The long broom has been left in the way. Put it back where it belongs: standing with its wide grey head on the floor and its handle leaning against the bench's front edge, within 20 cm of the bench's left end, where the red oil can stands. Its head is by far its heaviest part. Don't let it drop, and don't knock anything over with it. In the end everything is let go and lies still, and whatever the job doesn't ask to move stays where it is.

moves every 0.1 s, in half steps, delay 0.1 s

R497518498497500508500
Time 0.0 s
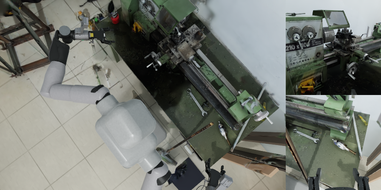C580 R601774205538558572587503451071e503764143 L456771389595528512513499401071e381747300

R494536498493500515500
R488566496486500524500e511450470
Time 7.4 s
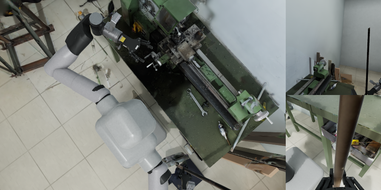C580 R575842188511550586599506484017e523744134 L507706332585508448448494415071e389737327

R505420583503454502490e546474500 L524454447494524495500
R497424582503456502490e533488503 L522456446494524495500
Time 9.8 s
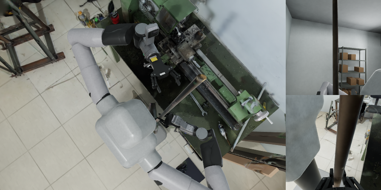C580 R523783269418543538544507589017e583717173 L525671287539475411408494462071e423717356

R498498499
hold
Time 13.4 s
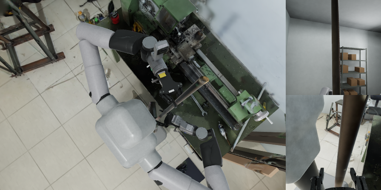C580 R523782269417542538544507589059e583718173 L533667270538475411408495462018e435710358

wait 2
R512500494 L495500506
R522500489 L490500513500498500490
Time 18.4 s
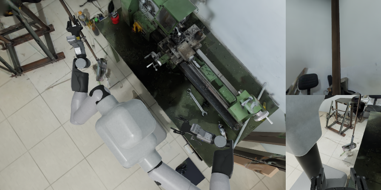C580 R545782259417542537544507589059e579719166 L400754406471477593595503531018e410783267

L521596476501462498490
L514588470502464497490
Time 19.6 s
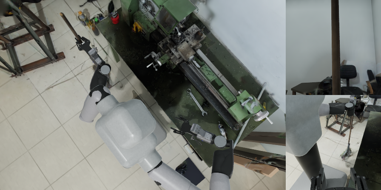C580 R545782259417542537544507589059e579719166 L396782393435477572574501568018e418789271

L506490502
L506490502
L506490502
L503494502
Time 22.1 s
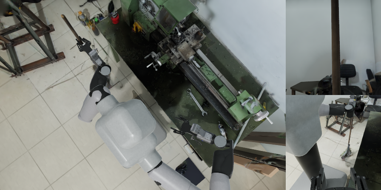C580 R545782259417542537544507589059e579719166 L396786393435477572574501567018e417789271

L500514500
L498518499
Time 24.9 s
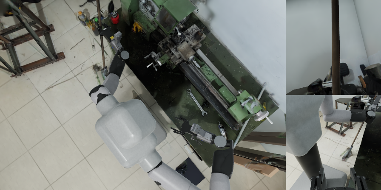C580 R545782259417542537544507589059e579719166 L427793424439475575573518566018e442798301

L503510502e518502496
L501510498
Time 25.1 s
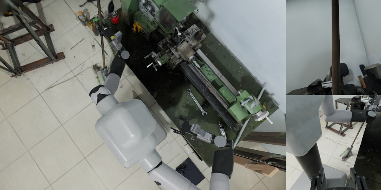C580 R545782259417542537544507589059e579719166 L427793424439475575573519566018e443798301

L503510500
L503510500
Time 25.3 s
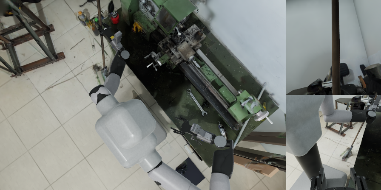C580 R545782259417542537544507589059e579719166 L427793424439475575573518566018e444798301

L503510500
L501510498
L500508500
L500508500
L500508500497498500536
L498508499497498500536
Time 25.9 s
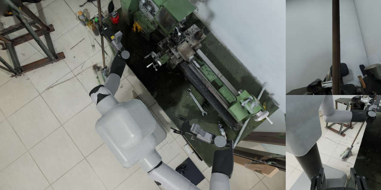C580 R545782259417542537544507589059e579719166 L427794424438476575573518566024e444798301

L498504499497500500529
L500496500500500500510
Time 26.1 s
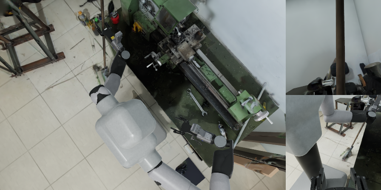C580 R545782259417542537544507589059e579719166 L427795424438477575573519566051e444798301

hold
hold
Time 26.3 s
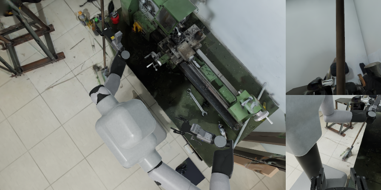C580 R545782259417542537544507589059e579719166 L427794424438477575573519566052e444798301

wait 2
L509498492
L518498484
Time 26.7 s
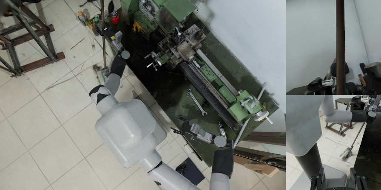C580 R545782259417542537544507589059e579719166 L428794424438476575573519566052e444798301

L529498470
L535496459
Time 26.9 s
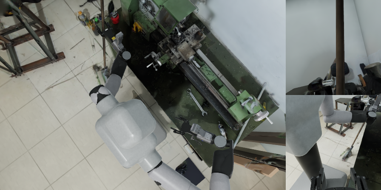C580 R545782259417542537544507589059e579719166 L430793421438476575572518566052e445798299

L534492448
L529490441
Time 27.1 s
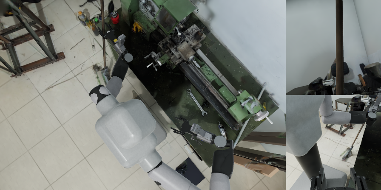C580 R545782259417542537544507589059e579719166 L434792416438476575573519566052e446799295

L519488444
L514488450
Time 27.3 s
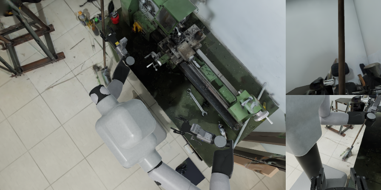C580 R545782259417542537544507589059e579719166 L436791412438476575573518566052e446799291

L506494469
L503500490
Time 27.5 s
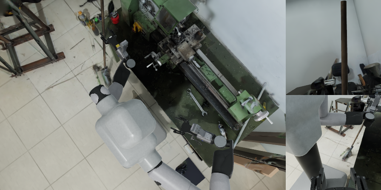C580 R545782259417542537544507589059e579719166 L437790407438476575573518566052e445799287

hold
hold
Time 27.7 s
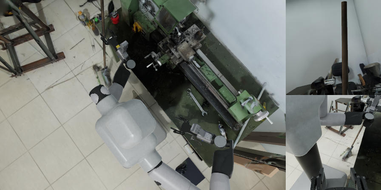C580 R545782259417542537544507589059e579719166 L437790407438476575573518566052e445799286

hold
hold
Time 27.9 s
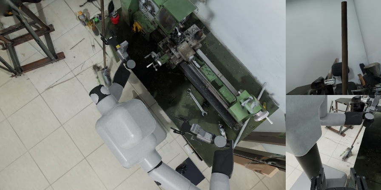C580 R545782259417542537544507589059e579719166 L437790407438476575573518566052e445799286

hold
hold
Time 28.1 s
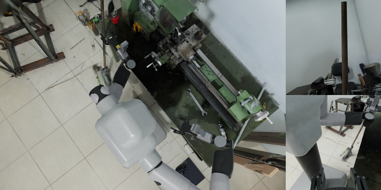C580 R545782259417542537544507589059e579719166 L437790407438476575573519566052e445799286

hold
hold
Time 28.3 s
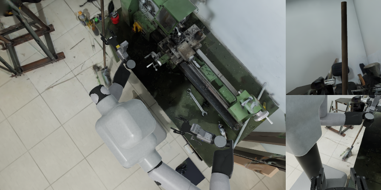C580 R545782259417542537544507589059e579719166 L437790407438476575573519566052e445799286

hold
hold
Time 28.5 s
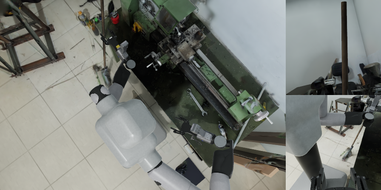C580 R545782259417542537544507589059e579719166 L437790407438476575573519566052e445799286

hold
hold
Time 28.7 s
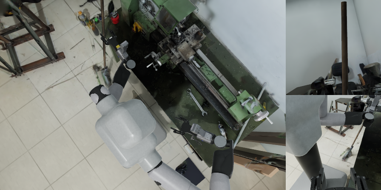C580 R545782259417542537544507589059e579719166 L437790407438476575573519566052e445799286

done
